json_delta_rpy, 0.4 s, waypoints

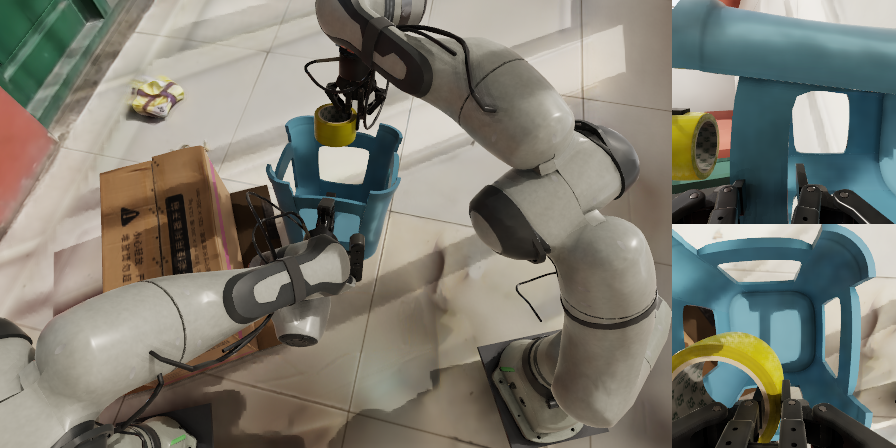R 570 -137 438, -31 12 -94, -37 -93 0, 15. L 429 -53 341, 88 -33 -34, -32 12 -94, 39. Camera -1 -12 1166, 42 -5 -91, -19 -98 -4

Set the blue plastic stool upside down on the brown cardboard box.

{"right": {"position": {"x": -2.0, "y": 10.6, "z": -6.0}, "rotation": {"roll": 0.0, "pitch": -0.1, "yaw": -0.2}, "grip": 0.00}, "left": {"rotation": {"roll": -0.7, "pitch": -2.1, "yaw": -1.4}, "grip": 0.00}}
